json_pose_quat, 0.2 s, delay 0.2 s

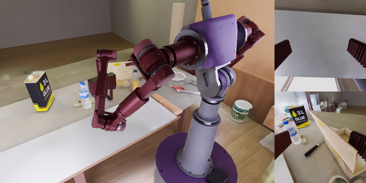R 553 108 260, 67 69 -29, 67 -72 -16, 92. L 379 421 158, -1 2 -100, 3 -100 -2, 92. Camera -460 801 804, 67 -51 -55, -61 -79 0
{"right": {"position": [0.553, 0.108, 0.260], "rotation": [0.276, -0.762, -0.251, -0.529], "gripper": 0.092}, "left": {"position": [0.379, 0.421, 0.158], "rotation": [0.010, -1.000, -0.015, 0.005], "gripper": 0.092}}

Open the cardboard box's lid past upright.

{"right": {"position": [0.534, 0.115, 0.248], "rotation": [0.253, -0.753, -0.282, -0.538]}}
